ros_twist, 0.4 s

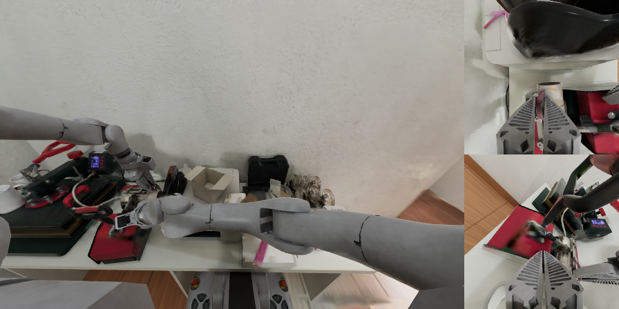R 246 452 143, 33 69 -64, 68 29 67, 0. L 408 465 158, 17 -8 -98, -99 0 -17, 20. Base. Camera -115 25 703, 84 2 -54, 1 -100 -1

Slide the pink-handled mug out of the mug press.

right_twist: {linear: {x: 0.000, y: 0.000, z: 0.000}, angular: {x: 0.00, y: 0.00, z: 0.00}}
right_gripper: {position: 0.001}
left_twist: {linear: {x: 0.002, y: -0.021, z: 0.000}, angular: {x: 0.00, y: 0.00, z: -0.01}}
left_gripper: {position: 0.017}
cmd_vel: {linear: {x: 0.000, y: 0.000}, angular: {z: 0.000}}
